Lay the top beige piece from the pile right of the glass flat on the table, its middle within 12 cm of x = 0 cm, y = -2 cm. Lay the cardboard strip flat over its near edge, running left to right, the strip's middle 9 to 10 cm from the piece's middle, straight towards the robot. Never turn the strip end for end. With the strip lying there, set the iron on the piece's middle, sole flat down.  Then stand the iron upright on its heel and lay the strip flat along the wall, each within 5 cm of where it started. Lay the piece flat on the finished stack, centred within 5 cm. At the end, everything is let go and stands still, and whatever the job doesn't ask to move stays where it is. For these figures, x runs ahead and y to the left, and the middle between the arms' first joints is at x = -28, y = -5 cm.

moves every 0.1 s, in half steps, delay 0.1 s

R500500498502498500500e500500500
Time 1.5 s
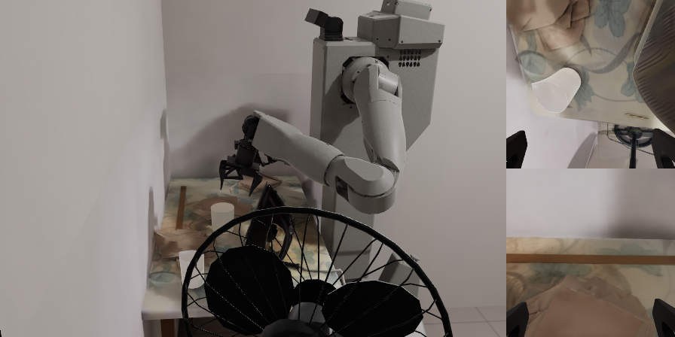C520 R468685743407536491490499599089e627674755 L484656622474597497597526500089e572627548

R494494492504492502500e494502504
R494492482508486502500e490504508
R492494474514478502500e486504510
R494496466518470502500e484506514
R496500464522466502500e480508518
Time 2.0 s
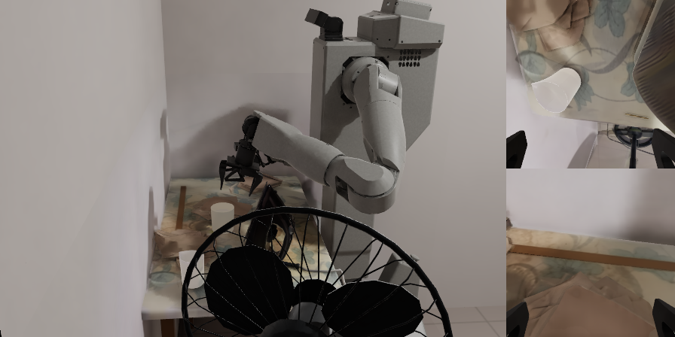C520 R468686737410537479475492596089e626674756 L484656622474597497597526500089e572627548

R500506464524462498500e478508520
R506514462528460496500e476508520
R512522466530458492500e474508522
R518532474532458488500e472508522
R524540484532458484500e472508524
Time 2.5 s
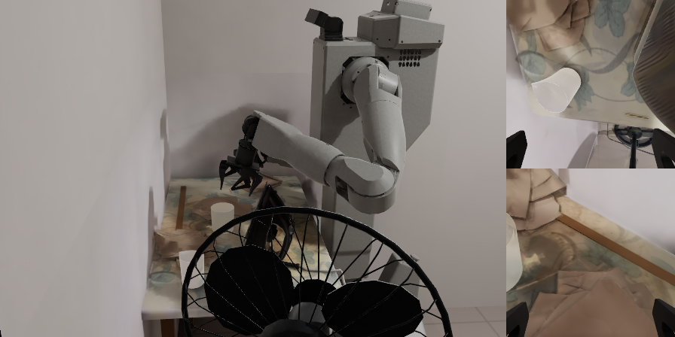C520 R474694725428553456437474573089e621675760 L484656622474597497597526500089e572627548

R528542496534462482500e472508524
R532544506534464480500e472506522
R534544516534468478500e474506522
R534540526532472476500e474506522
R534534534530478476500e474504520
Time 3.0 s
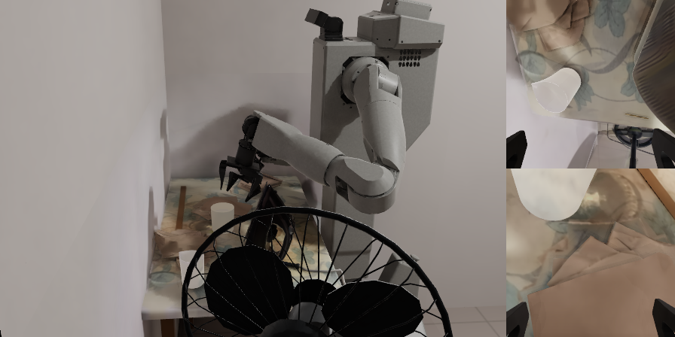C520 R485707727456579457413475542089e616677765 L484656622474597497597526500089e572627548

R530528538528482478500e476504518
R524522536524486480500e478504516
R518514532520490484500e480504514
R510506528514494490500e484502510
R502500520508496494500e488502508
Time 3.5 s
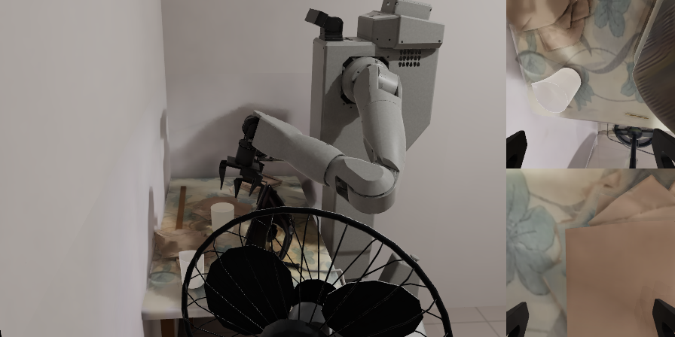C520 R493713733473590466406483529089e613677767 L484656622474597497597526500089e572627548

R496498510e490502504
R490494508
R490492506
R490494506
R490494506
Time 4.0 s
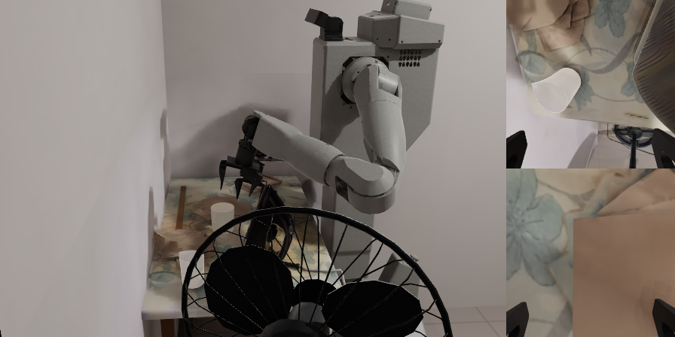C520 R493713733475591467405484527089e613677768 L484656622474597497597526500089e572627548

R494494504
R496496504
hold
hold
hold
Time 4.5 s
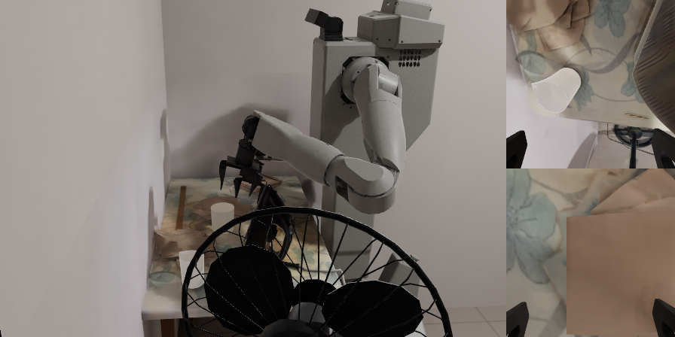C520 R492712734475591467405484528089e612677768 L484656622474597497597526500089e572627548

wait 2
R504506500500500500487
R506512498500500498487
R506510498500500498493
R506512498500500498486
R508514498500500498486
R508514498500498498492
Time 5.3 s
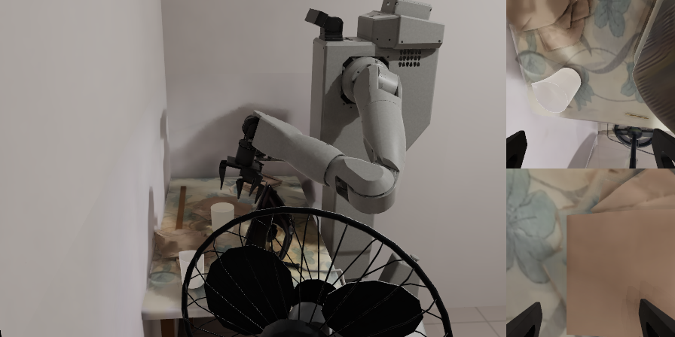C520 R492714734476591468405484527060e612677768 L484656622474597497597526500089e572627548

R510516496498498498486
R510518496498498496486
R510516496498500496492
R510516496498500498490
R510516494498500498490
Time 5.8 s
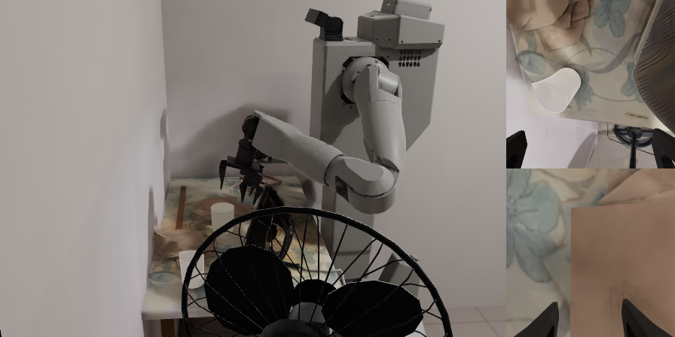C520 R493717735477592468405485527038e613677768 L484656622474597497597526500089e572627548

R510516494498498496494e504498506
R508514494e502498506
R504512494
R502516498
R502516498
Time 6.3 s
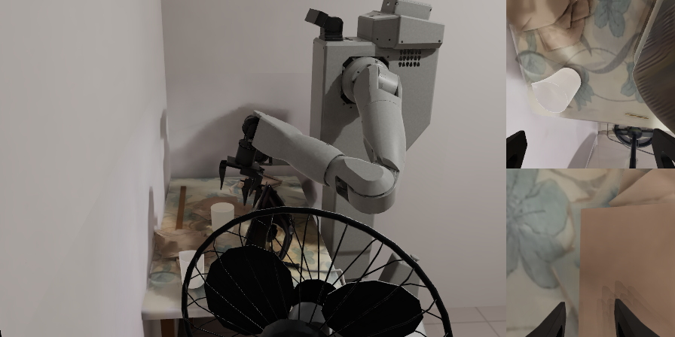C520 R494720734478592467404487526035e613677768 L484656622474597497597526500089e572627548

R504516498
R504514496
R504516496
R504518498
R506520496
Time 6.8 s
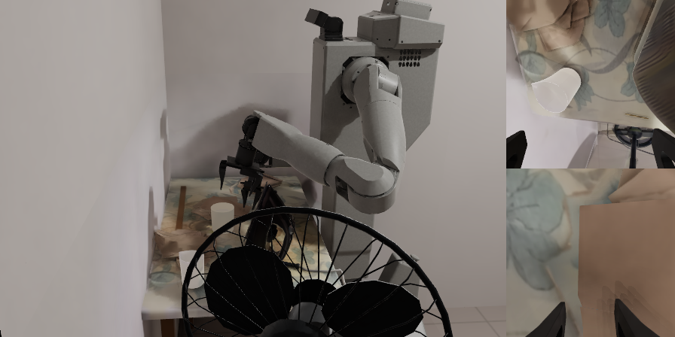C520 R494722734477592467404486526035e613677768 L484656622474597497597526500089e572627548

R506522496
R500500500500500500500
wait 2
R502504496
R502508496
R502512498
R504512498500500500465
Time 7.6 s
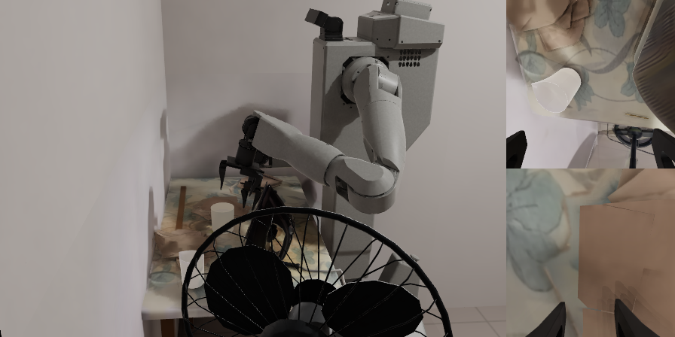C520 R493722734476591467405484526028e613677768 L484656622474597497597526500089e572627548

R502512500500500500465
R506510498500500496478
R508514502500500496492
R506512504502500498492
R506512502502500498492
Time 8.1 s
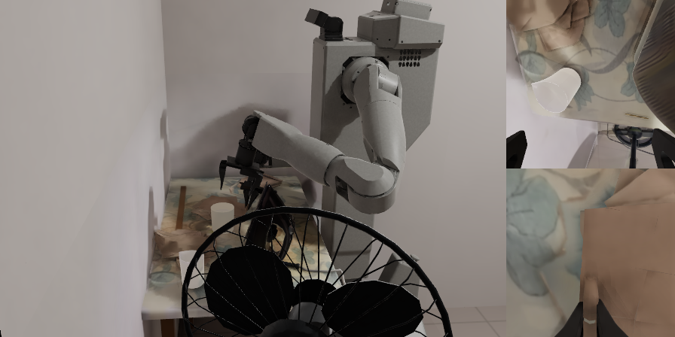C520 R493721734476591466405484526009e613677768 L484656622474597497597526500089e572627548

R506512502
R506510504
R506510504
R504510502
R504510502
R504510504
R504510504
R504510502
R512500502
R518488502
R534476496500498498492
R546466490500494498492
R560466482500490502492
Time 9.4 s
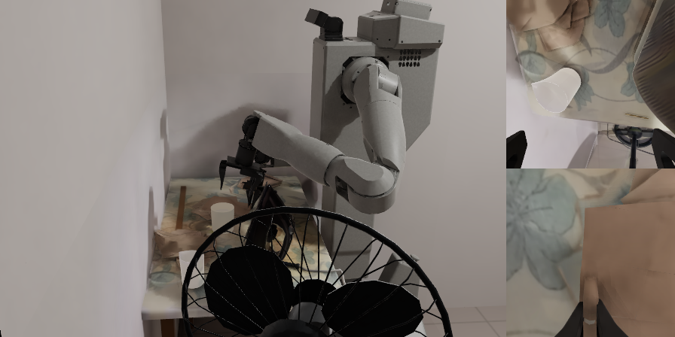C520 R498719733478591466404486524009e618675769 L484656622474597497597526500089e572627548

R570474478500486502492
R588484471500480502492
R594486469502476502492
R588488463502478502492
R580490457502480500492
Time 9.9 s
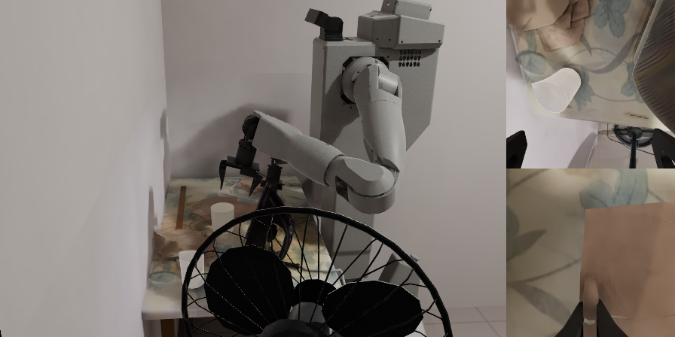C520 R520715724484592464401486507009e631668773 L484656622474597497597526500089e572627548

R558492442500482500492
R542494430500484502492
R525498418498488502492
R515498412498490502492
R507498412498492500492
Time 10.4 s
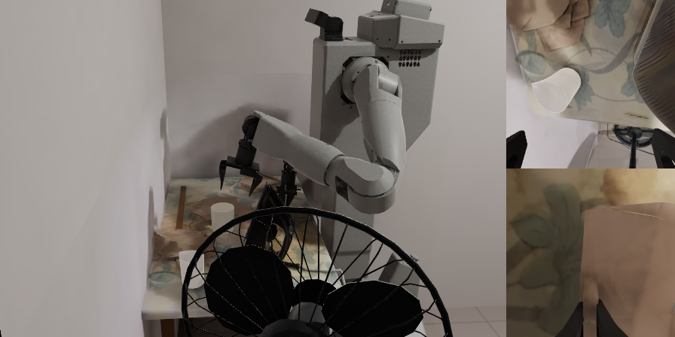C520 R530716708489592462401486495009e635666773 L484656622474597497597526500089e572627548

R507500414500492500492
R500498450e476514496 Le500500500
R494496482e474508528 Le500500500
R500504492500498502492
R500504494e482502526 Le500500500
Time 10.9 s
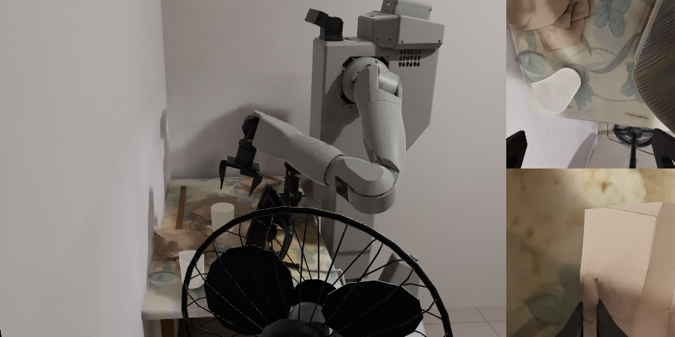C520 R532717696490592462401486491009e631669771 L484656622474597497597526500089e572627548

R504500488e478502530 Le500500500
R496494496e470502540 Le500500500
R496502492
R500502490e478504520 Le500500500
R512508486498498498492
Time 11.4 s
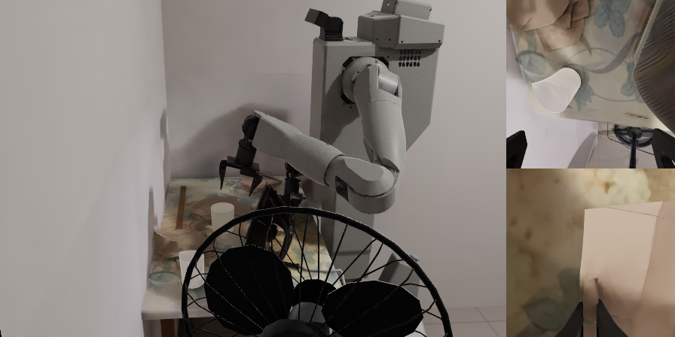C520 R533718693490592462401486491009e627669777 L484656622474597497597526500089e572627548

R506504496e484500522 Le500500500
R504512502
R502506500e484500524 Le500500500
R508506498500500498492
R510508498
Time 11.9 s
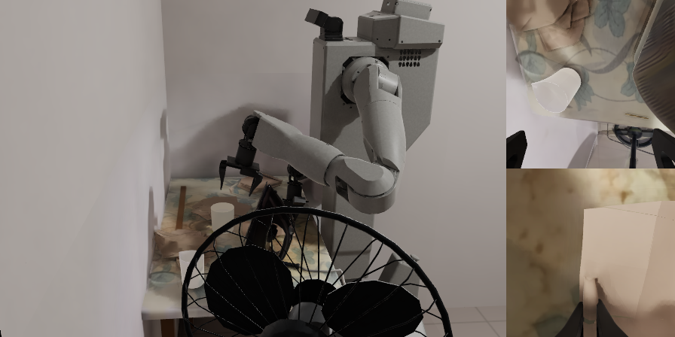C520 R537721692493592462401488489009e625669780 L484656622474597497597526500089e572627548

R500504502
hold
R498496498
R498496498
R498494498
R498496498
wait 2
R500498500500500500536
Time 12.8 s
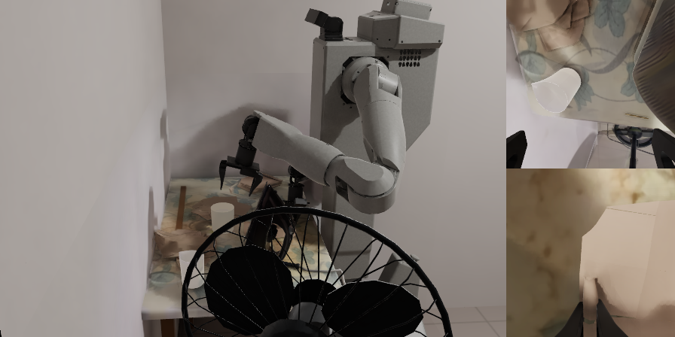C520 R537722692493592462401488490009e625669781 L484656622474597497597526500089e572627548

R500498500500500500536
R500500500500500500529
R500500500500500500508
hold
hold
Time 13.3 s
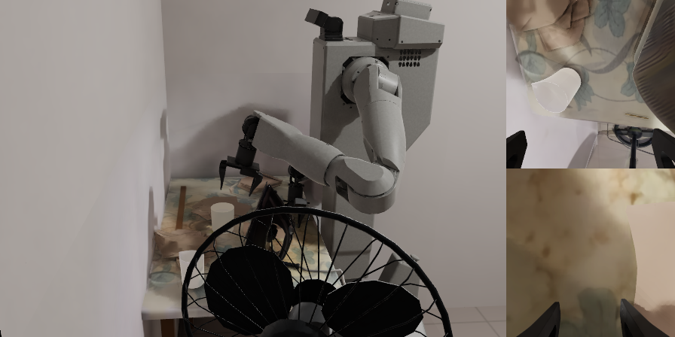C520 R536722692492592462401487490043e625669781 L484656622474597497597526500089e572627548

hold
R500486502
R500472504
R486454514
R472448524
R450444538
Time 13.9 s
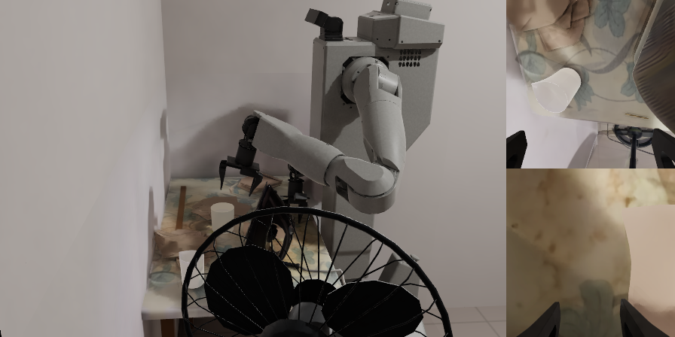C520 R535715694493592462401488490043e622669783 L484656622474597497597526500089e572627548

R438444544
R432446548
R428448548
R440456540
R452464532
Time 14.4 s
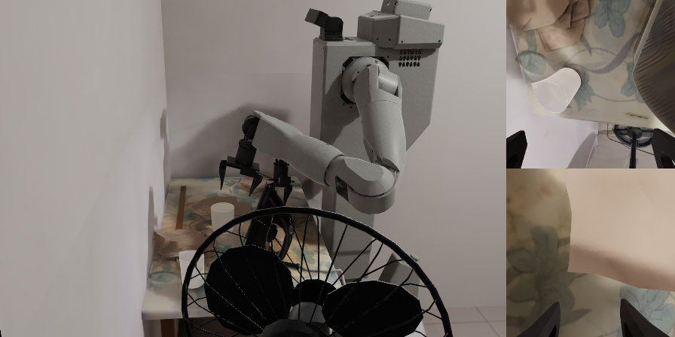C520 R520703706492592462401488491043e612671788 L484656622474597497597526500089e572627548

R476480514
R492492502e482498514
Re490496512
hold
hold
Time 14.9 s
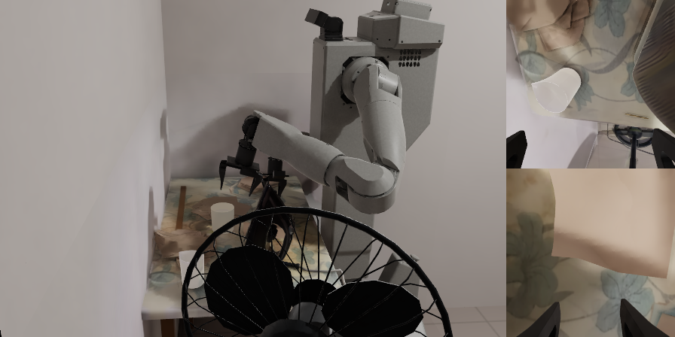C520 R518701708493592462401488489043e607671791 L484656622474597497597526500089e572627548

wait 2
R496500502e498500500
R488504506e494502498
R476510512504500502500e488506496
R462516516506500502500e480508492
R448522522508502504500e472512490
R436526530508502506500e466512488
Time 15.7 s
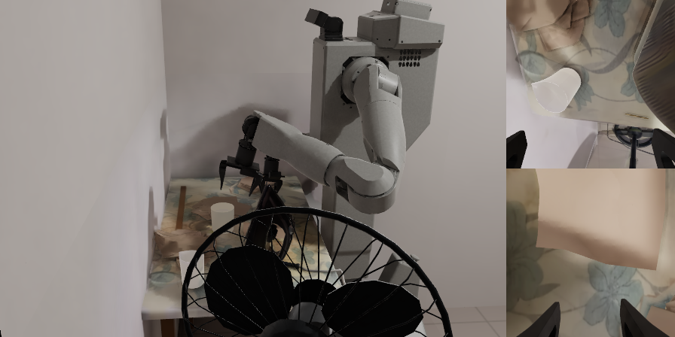C520 R509703712490593466401486490043e602673790 L484656622474597497597526500089e572627548

R428528536510502506500e462514486
R420530541512502504500e454514482
R410530545512502506500e448516480
R404526549512502506500e444516478
R402526557512502504500e440514478
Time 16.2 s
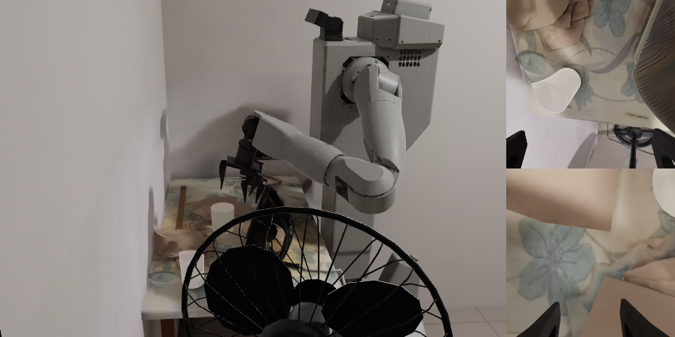C520 R489710723485596475402483490043e591676786 L484656622474597497597526500089e572627548

R398524559512502504500e434512476
R394520563514504504500e430510476
R396518565514504502500e428508474
R398514565512502500500e426506473
R400512567510504500500e426504473
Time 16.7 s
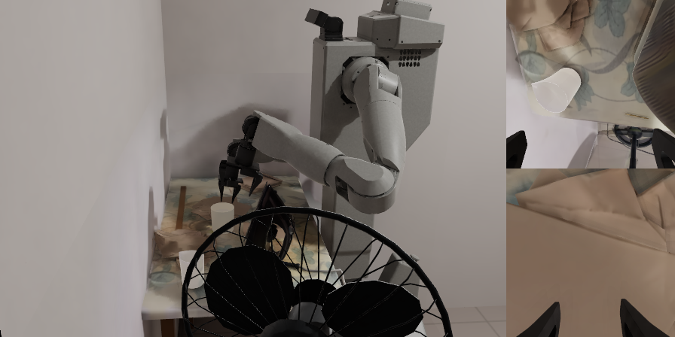C520 R464715740483598487402482491043e575678781 L484656622474597497597526500089e572627548

R402508565510504500500e424500475
R408506563508502498500e424498475
R412504561508502496500e424494473
R416500561508502496500e424492475
R424498555506502496500e428488474
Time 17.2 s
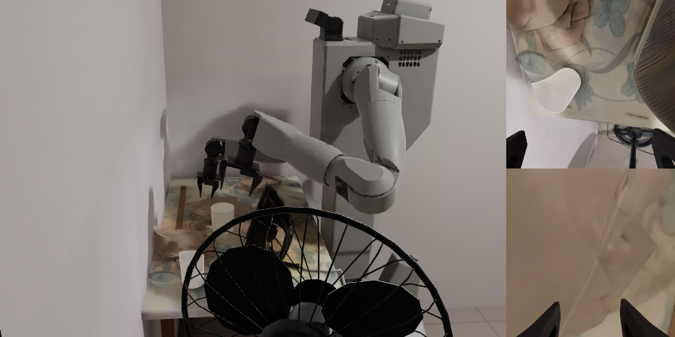C520 R445717755485599494402484492043e560677775 L484656622474597497597526500089e572627548

R430498550504502494500e430486474
R438500546504502494500e434486476
R442498540502500494500e436484476
R448496534502498494500e442482478
R454496528500498494500e444482480
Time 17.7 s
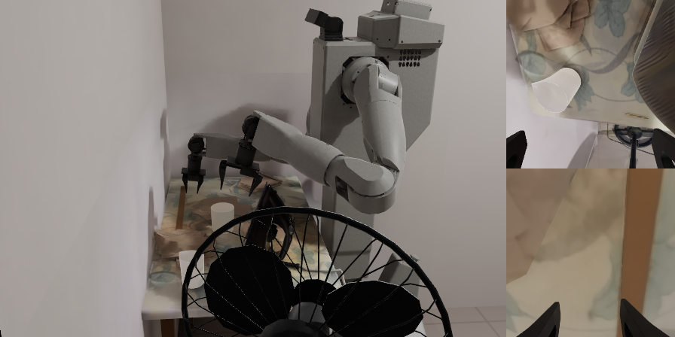C520 R430716767490599497401489493043e544674770 L484656622474597497597526500089e572627548

R460496524500498494500e450482482
R468498520500500494500e456484482
R472498516500498494500e462484484
R478500510e468486486
R482500508500498496500e474488490
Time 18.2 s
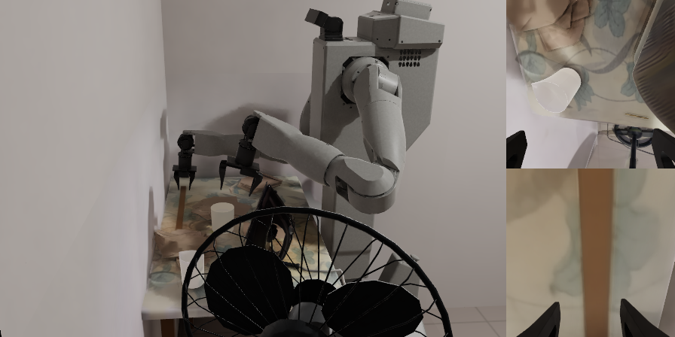C520 R422715772494600497401494492043e534670767 L484656622474597497597526500089e572627548

R488500506e482492492
R494502502e488494494
Re496498496
R502504500
R502504500
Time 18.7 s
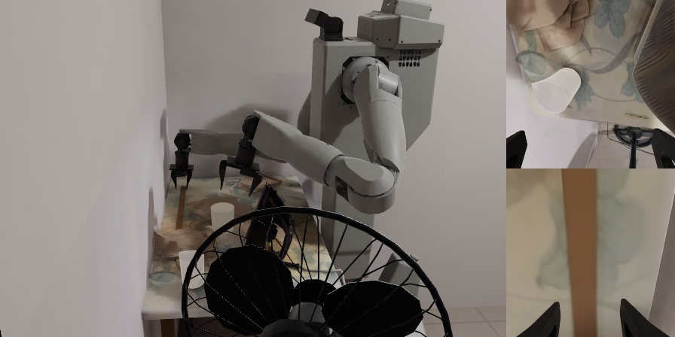C520 R420715773494600497400494492043e531669766 L484656622474597497597526500089e572627548

R502504500
hold
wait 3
R502508500500500496500
R504518500
R502522500500500496500
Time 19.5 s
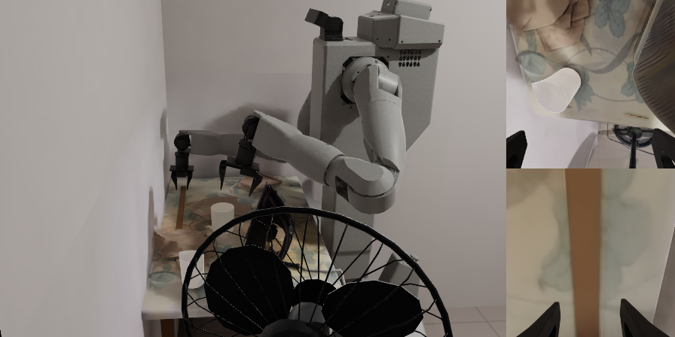C520 R421717773497600497400497492043e531669766 L484656622474597497597526500089e572627548

R502524500500498496500
R502520500e496496512
R500518498500500496500e496494516
R500518502
R498514510
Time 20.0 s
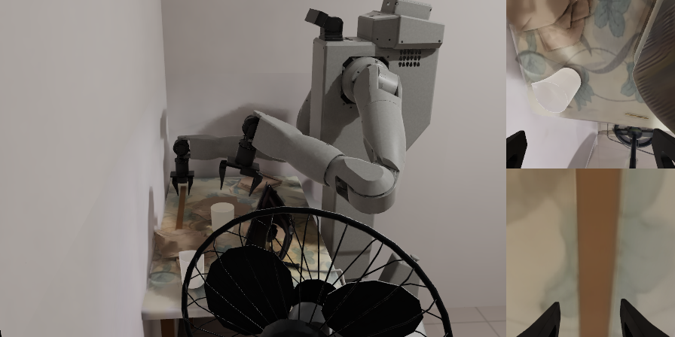C520 R422723772501600497400501490043e530668766 L484656622474597497597526500089e572627548

R498508508
R498508504
R498512504
R498512502
R498512502
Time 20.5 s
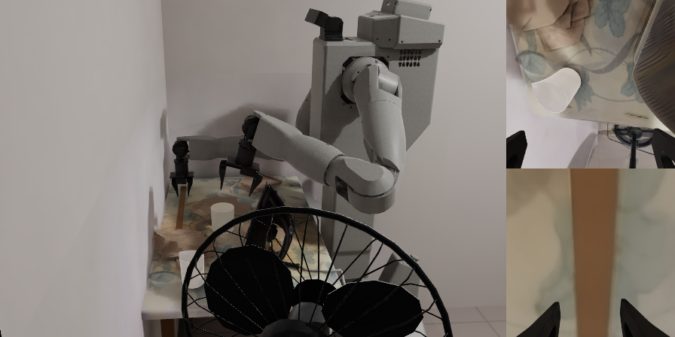C520 R422723772501600497400501491043e529668766 L484656622474597497597526500089e572627548

R498514502500500500460
R498516502500500500460
R494514502500502504470
R500514502500500502478
R500514504500500502478
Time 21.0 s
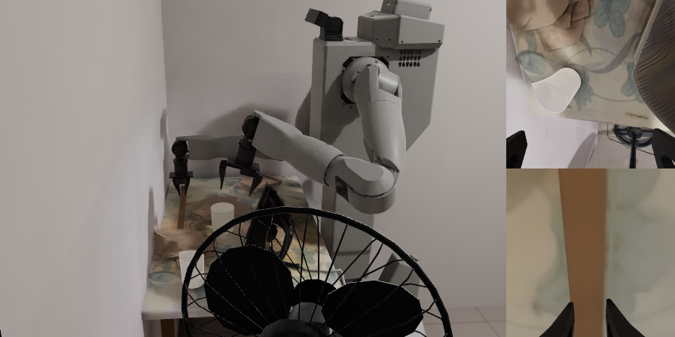C520 R421723773502600497400502491022e529667767 L484656622474597497597526500089e574626548

R500514502500500502478
R500514502
R500516502
R500516502
R500518502
R500500500500500500490
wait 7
R502492502 L506502476508504500500
R502480504 L514506452516508500500
R510462508500500506490 L531516414524512496500e616412445
R512446510500502510490 L543528388532516494500e638354431
R522434510498502520490 L541526398528514494500e622356439
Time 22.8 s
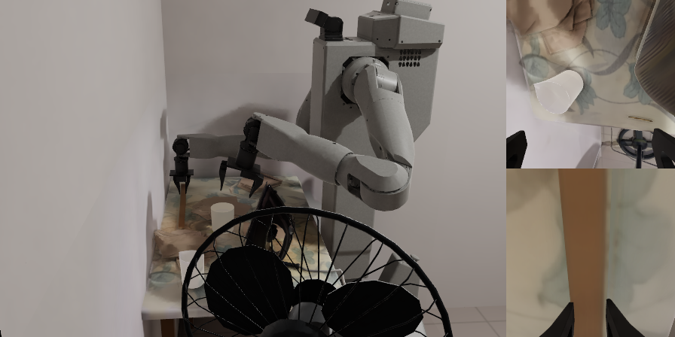C520 R422717773498600497401498490022e531668768 L485656615473596507596527499089e582622544

R518458508498502514490e542512540 L535520408526514496500e604360447
R514486504e524502538 L531516420526512496500e590366453
R506504510 L528514430524512496500e576374459
R500496512 L524510440524512498500e566388468
R498494502 L520508450522512498500e558408474
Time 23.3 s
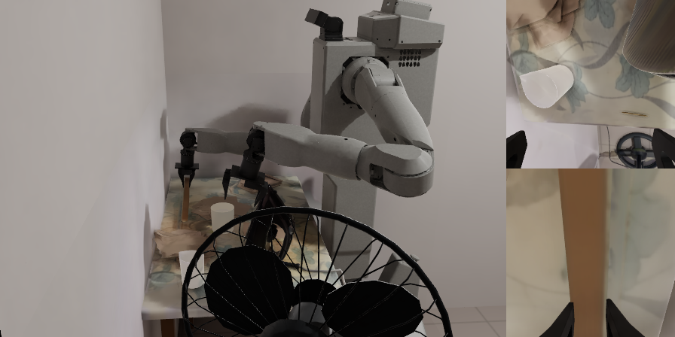C520 R426713774493600497401493491022e538670774 L488658605475596515597526497089e593612539

R510466502498502514490 L518508454524514498500e554432484
R510466502500502512490e530504536 L520510452526514498500e560466494
R510482500500500506490e520498538 L524512440528514498500e574506507
R532478506502502512490 L531518426534518498500e590544521
R526470510500504514490 L535520422534516498500e592558529
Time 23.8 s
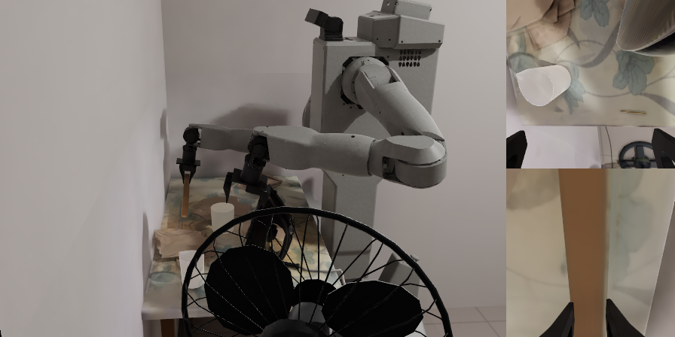C520 R426707774484599496402484493022e544671779 L489658600476594523596526494089e600609539

R546456498498502522490 L549528400544520496500e606584543
R566448490498502528490e600518541 L569544406554524494492e614598555
R588426481498502534490e628518547 L585558411560526494492e616602561
R612442471500500526490e636516539 L600574443562526496487e612596565
R624450461500500524490e640514523 L608584477562526496492e600582561
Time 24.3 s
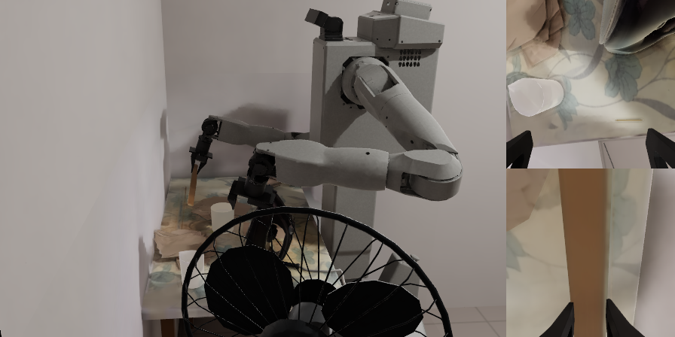C520 R439694772464593495407464495022e562675784 L497661589483585550595527486078e612619544

R632466443500500516490e638512511 L604586509556524496487e580562551
R640480431500500510490e636508505 L588576525546518494492e556538538
R643492425e632502499 L568560530538516496487
R641500421e626498495 L556544528534516498492
R637506421498498498490e618494491 L544534520528512500490
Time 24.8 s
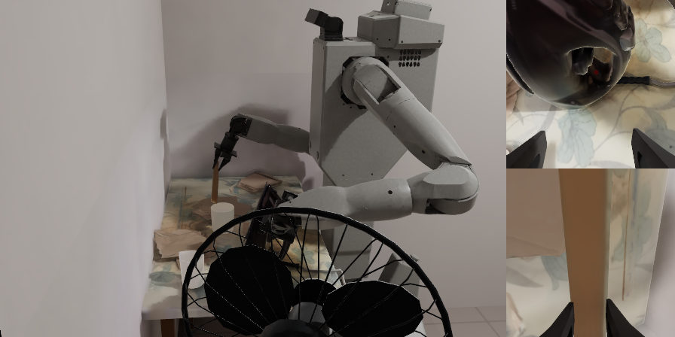C520 R465689759456590496410456496022e587676786 L517678595498559581593531479056e625629552

R631510425500498496490e610490491 L538532518522510498495e506488496
R620522435500498490490 L522518512512504498500e500478486
R612530441500498484490 L510506500
R604540447502498480490 L496496492
R600548449502498478490 L496498496
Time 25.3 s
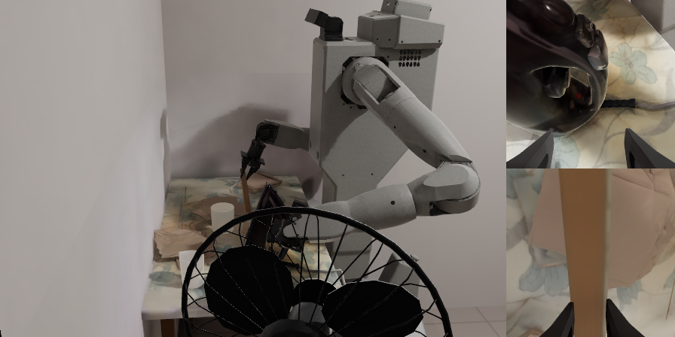C520 R496696741467594495406466493022e610673784 L522682597502550586592532479051e626628552

R600548447500498476490e546484504
R602550449502498476490e542482508
R600550451502496476490 Le498490492
R596550455504496476490 Le496488492
R588548455502498476490
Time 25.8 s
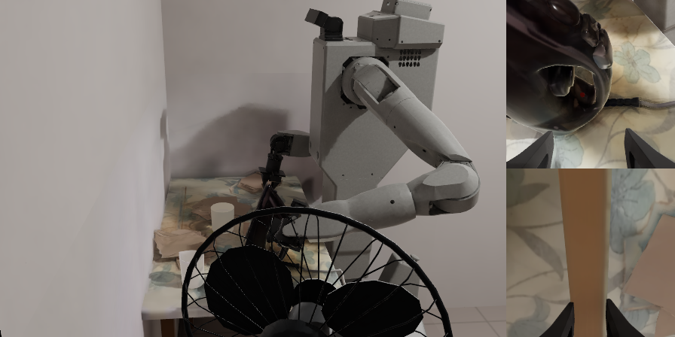C520 R517706730484599496402484490022e619671783 L522682597502550586593532479051e626627552

R580544453502498478490
R562538462502500484490e516496490
R546532468502500486490e506500494
R530524478502500490490
R520518484502500492490
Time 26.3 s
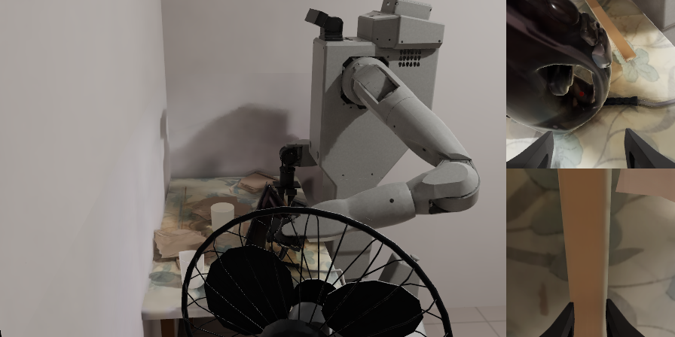C520 R533715720500600497401499489022e623670780 L522682597502551586592532479051e626626551

R510508490
R504502494
hold
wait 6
R498504500 L502510512506502500500
R498510500 L504522524512504498500
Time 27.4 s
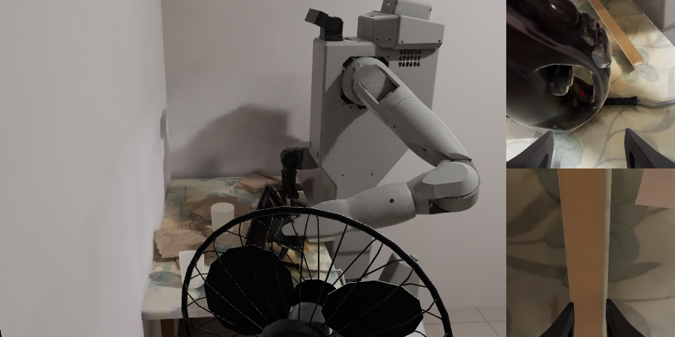C520 R534716719501600497401501489022e624670779 L523682597503550587592532479051e625627552

R500514500 L506536536520506496500
R502516500 L502538540524506496500
R502516500 L498540542524506496500
R502516498 L498540544524506498500
R504512498e494498512 L494532544520504500500
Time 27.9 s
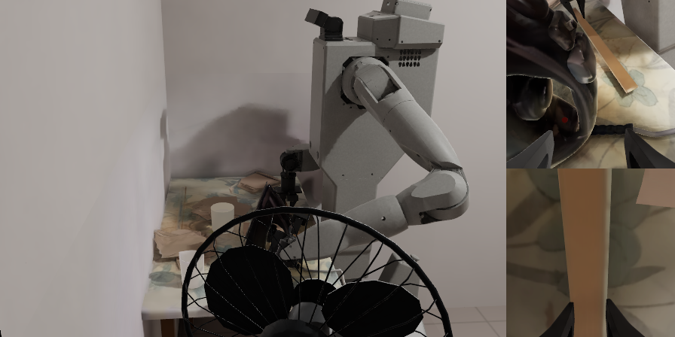C520 R533720719501600498401501490022e623670779 L526695609511530595593531479051e620635555

R504508498e492498516 L494526544518504500500e476536518
R502504500 L498518542510502500500e484522512
R498504504 L498510540504502500500
L494504534
L500506538
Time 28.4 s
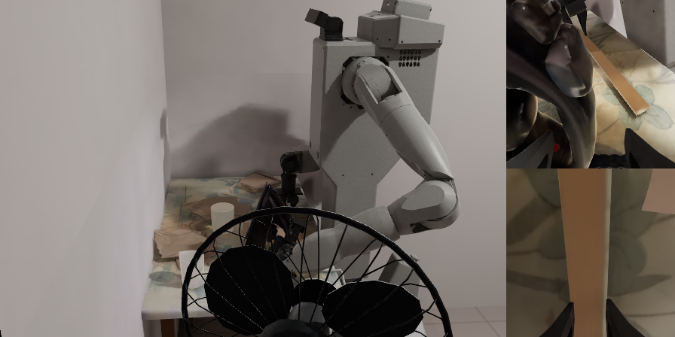C520 R534721718501600498401501489022e622670781 L527699618513524596592532480051e619642559

L504508542
Re492498516 L504508540
Re490498518 L502504534
L502502528
L500500516
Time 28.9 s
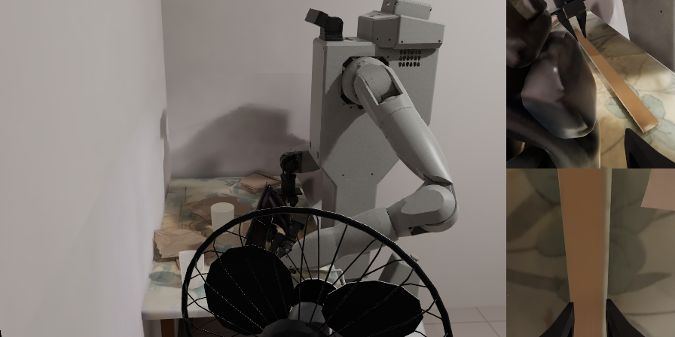C520 R533721719501600498401501489022e622670782 L528701626513523596592532480051e619645562

L500500506
hold
hold
hold
hold
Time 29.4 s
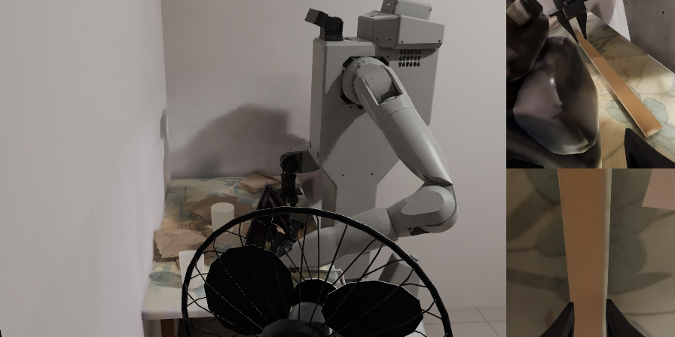C520 R534721719501600498401501489023e621670783 L528701626513524596593532480051e620645563

hold
R500500500500500500522
R500500500500500500522
R500500500500500500520
hold
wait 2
